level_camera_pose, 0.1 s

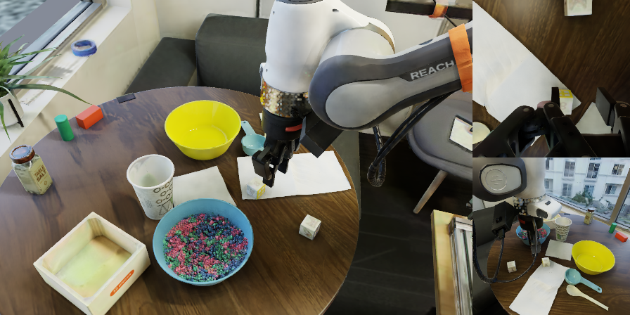R 75 552 510, -4 100 -1, -62 -3 -78, 43. Camera 651, 0 71 71, 100 0 0
R519638377496600499438497422043

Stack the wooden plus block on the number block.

R510643386500600500434500425043
